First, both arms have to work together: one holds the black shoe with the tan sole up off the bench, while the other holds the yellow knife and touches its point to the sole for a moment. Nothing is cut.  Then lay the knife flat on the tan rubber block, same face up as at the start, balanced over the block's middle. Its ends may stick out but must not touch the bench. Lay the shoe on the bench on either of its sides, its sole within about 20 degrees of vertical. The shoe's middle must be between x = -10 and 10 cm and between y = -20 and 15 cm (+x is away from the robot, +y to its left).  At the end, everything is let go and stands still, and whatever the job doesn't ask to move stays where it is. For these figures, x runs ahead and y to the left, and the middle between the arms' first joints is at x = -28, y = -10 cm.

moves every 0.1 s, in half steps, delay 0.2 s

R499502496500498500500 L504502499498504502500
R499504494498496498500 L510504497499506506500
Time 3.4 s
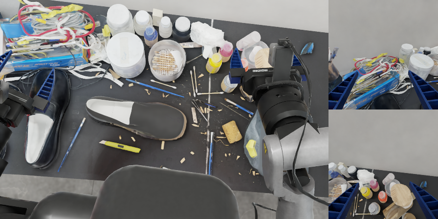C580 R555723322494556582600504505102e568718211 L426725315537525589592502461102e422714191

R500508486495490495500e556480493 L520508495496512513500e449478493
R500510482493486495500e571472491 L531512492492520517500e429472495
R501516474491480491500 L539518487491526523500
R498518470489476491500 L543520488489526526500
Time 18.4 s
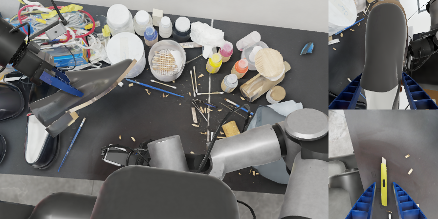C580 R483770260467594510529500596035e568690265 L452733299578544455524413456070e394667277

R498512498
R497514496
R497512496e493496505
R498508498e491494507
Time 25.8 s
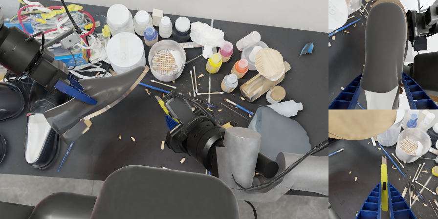C580 R506748288460579546578504562012e598687242 L460736294578544455523413456070e393665277

R550524483489518493490e506524455 L537514471
R548524480487520496490 L535516473
R560526480485526494490 L546522470
R550522481489518493490 L537514471
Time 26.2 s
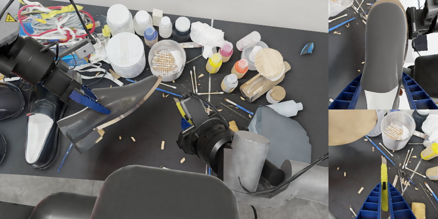C580 R516752287469583546587504550012e600689236 L468739290578544455524414456070e393665276

R550522481489520493490e501518464 L537516471
R564526479485528492490e502522453 L547526472
R544522482487520496490 L535516473
R544522482489518495490 L527520476
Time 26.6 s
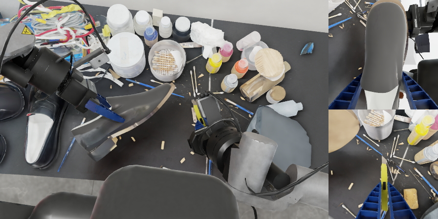C580 R528756285482588544595503532012e601690230 L478743284578544456524414456070e394667277

R560526478487524494490 L532532480
R552522479489520493490e500512468 L527524476
R542520482489516495490e496518466 L522526483
R536524481490518497490 L520532485e510532497
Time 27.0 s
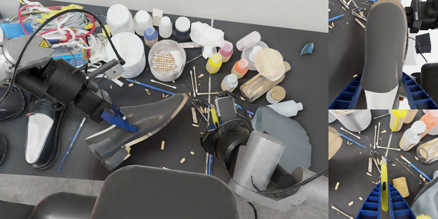C580 R536759283489591541598502521012e602691226 L483747280578544455524413456070e396671278

R538524483489516495490 L520532483e510534497
R524516485492508497490 L513516494
R519514487494506499490e493512481 L512514496
R519516487496506497490e491516477 L511516494
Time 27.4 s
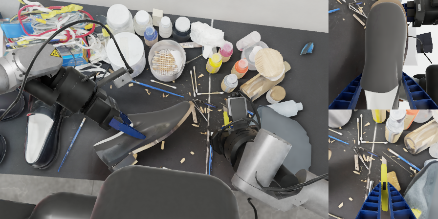C580 R543762282495593538599501510012e601694222 L487752277578544455524413456070e398675278

R514516486494508499490 L511516492
R510512487494506499490 L507514495
R511512489496504499490 L505514495
R508512487 L505512495
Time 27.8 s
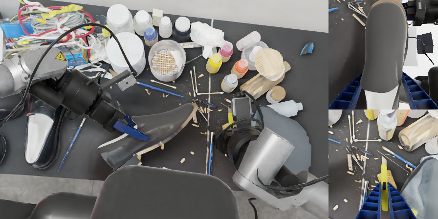C580 R546764281498593536600500506012e600696219 L489755276578544455524413456070e400678278

R506512487e492512485 L505510495
R506512487e490514485 L505510495
R504512487496504499490 L505512495
R505508489 L502508498
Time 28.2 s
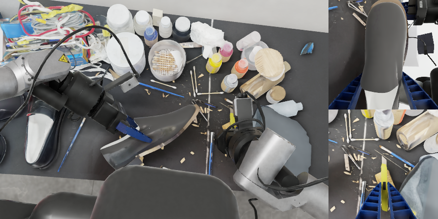C580 R546765281498593536600500506012e599696218 L490756275578544455524413456070e400679278

R501506490 L500504498
R501506490
R501506490
R503504490
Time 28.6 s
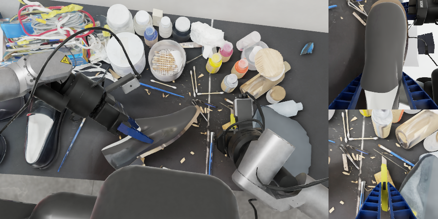C580 R547765281499593536600500504012e599697217 L491757275578544455524413456070e401680278

R501504492
R501502494
R501502496
hold
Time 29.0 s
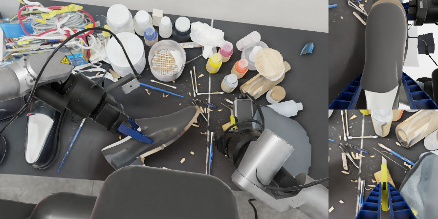C580 R547766280499594535600499504012e598698217 L491757275578544455524413456070e401680278

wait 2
R500508500 L500504500
R500514500 L500506500
R500512500 L500506502
R498510500 L500506500
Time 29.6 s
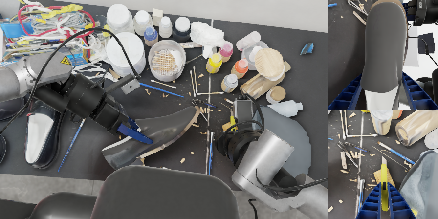C580 R547767280499594535600499504012e598698217 L491758275578544455524413456070e401680278

R498510502 L500506500
R498512500e488514487 L500506500
R498512500e486516486 L500506500
R498508500 L502504498
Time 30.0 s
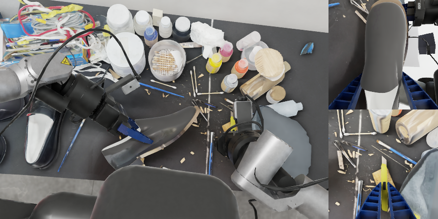C580 R547769280499594534600499504012e598698216 L491759275578544456524413456070e401681278

R498504502 L502504500
R501504504 L500504500
R501504504
hold
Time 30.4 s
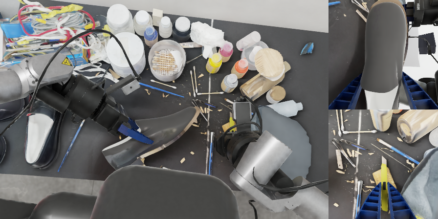C580 R547771280499594534600500504012e597700214 L491760275578544456524413456070e402681278

hold
hold
R500502500500500500519 L502500500498500500527
R500500500500502500519 L502500500498500500527
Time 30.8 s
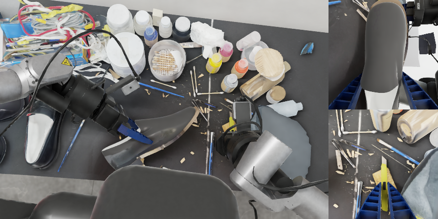C580 R547771280499594534600500504012e596700214 L491761275578544455524413456070e402682278

R500500500500502500515 L500500502500500500522
L499502504
hold
hold
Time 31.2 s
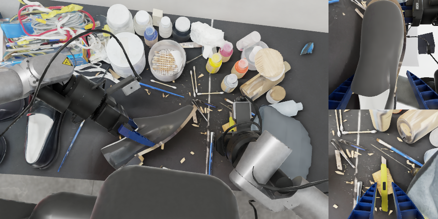C580 R547771280499594534600499504029e596700214 L491760274578544455524413457095e402682278

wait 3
L498500500
hold
R500496500 L486500502
R500492500 L476498503
R502484500 L466498502
R502476502 L462500501
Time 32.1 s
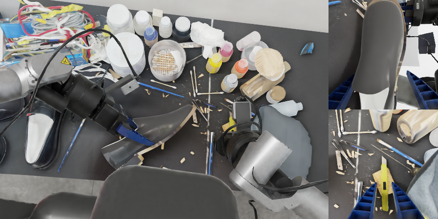C580 R547770280499594535600500503030e597700215 L489760275578544455524413456095e401681277

R508462503 L458498502
R512452502 L458494502
R518446502 L456478504
R523442503 L454464504
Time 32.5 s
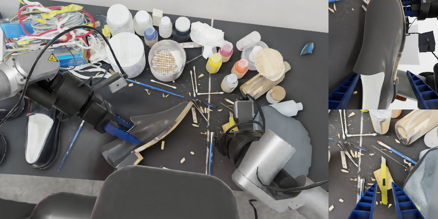C580 R547765279499594534600500503030e598698216 L482760276578544455524413456096e398679276

R527442505 L454446504
R525446505 L456436504
R516462502 L466450502e469468480
R513476504 L478468501e478484483
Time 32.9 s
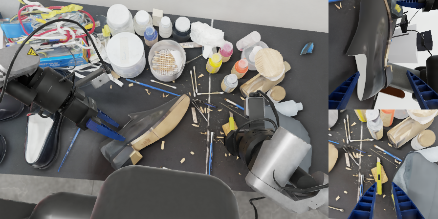C580 R551754279499594534600500503030e604689219 L472751277578544455524413457096e392673273

R506488501 L491486495
R504496501 L497496496
L499500494
L499500494
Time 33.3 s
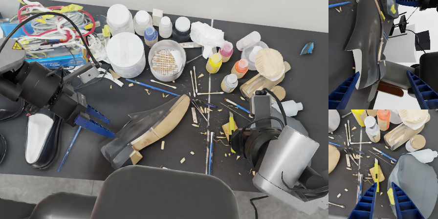C580 R553750279499594535600500503030e607685220 L469745278578544456524413456096e388669271

L499500494
L497500496
L497500496
hold
hold
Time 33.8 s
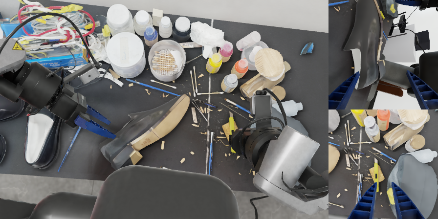C580 R553750279499594535600500503030e607685220 L469745278578544455524413456096e388669271

hold
hold
hold
hold
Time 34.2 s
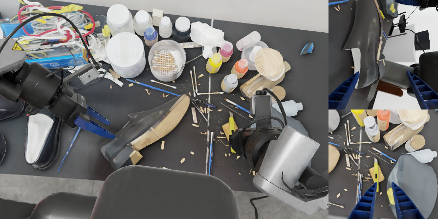C580 R553750279499594535600500503030e607685220 L469745277578544455524413457096e388669271

hold
hold
hold
hold
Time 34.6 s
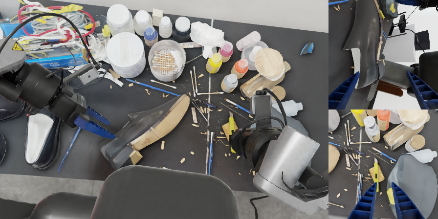C580 R553750279499594535600500503030e607685220 L469745277578544455524413457096e388669271

hold
hold
hold
hold
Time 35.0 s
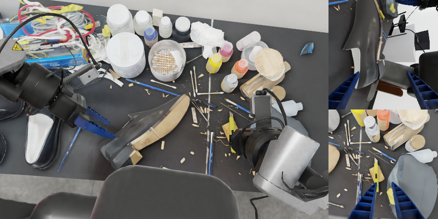C580 R553750279499594535600500503030e607685220 L469745277578544455524413457096e388669271

done
